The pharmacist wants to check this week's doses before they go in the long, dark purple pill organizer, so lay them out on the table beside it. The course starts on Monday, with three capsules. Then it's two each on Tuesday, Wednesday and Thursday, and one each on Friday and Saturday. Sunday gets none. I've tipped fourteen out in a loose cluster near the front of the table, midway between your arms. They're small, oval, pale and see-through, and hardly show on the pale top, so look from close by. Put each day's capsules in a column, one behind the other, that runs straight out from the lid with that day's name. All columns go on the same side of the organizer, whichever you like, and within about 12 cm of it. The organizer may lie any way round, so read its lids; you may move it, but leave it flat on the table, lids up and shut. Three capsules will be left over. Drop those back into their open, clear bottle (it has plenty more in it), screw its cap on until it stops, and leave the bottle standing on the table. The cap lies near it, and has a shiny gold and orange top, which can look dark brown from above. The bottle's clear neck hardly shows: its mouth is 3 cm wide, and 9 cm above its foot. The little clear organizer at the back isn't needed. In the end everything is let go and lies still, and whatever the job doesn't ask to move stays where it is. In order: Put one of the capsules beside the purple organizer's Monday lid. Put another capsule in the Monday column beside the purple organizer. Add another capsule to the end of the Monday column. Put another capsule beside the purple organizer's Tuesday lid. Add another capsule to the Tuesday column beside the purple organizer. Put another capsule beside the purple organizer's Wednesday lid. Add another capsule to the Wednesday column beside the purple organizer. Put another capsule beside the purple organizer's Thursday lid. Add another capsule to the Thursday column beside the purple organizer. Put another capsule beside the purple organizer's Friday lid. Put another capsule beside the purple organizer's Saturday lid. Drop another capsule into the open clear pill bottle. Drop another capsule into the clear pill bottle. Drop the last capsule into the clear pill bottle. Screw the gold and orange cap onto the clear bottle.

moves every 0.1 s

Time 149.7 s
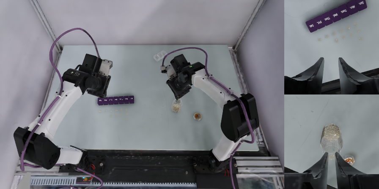C560 R540716370482595524580500559012 L451695364516587546594500466025

hold
hold
R500500499500501500514
R500500499500501500513
R500500500500501500512
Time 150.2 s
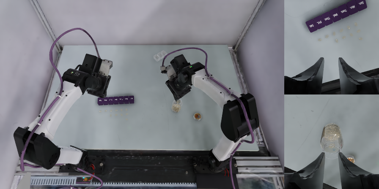C560 R540716369482596524580500559024 L451695364516587546594500466025

hold
hold
hold
hold
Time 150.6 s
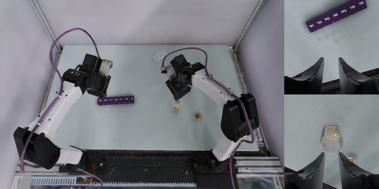C560 R540716369482596524580500559024 L451695364516587546594500466025

R500495500
R500491500
R500484500
R500477501
R505468501501503500500
R510464499502505500500
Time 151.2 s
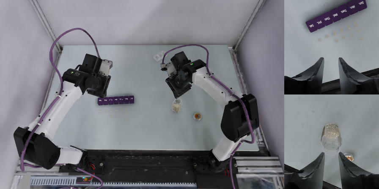C560 R540711370482595525581500559024 L451695364516587546594500466025

R533466495504515501500
R553466492506524502500
R569465490510531503500
R575466488511534503500
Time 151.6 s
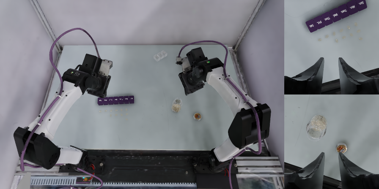C560 R551704370484594532590501544024 L451695364516587546594500466025

R572474489511534502500
R568480491510533502500
R554486493508527501500
R542488497508522500500
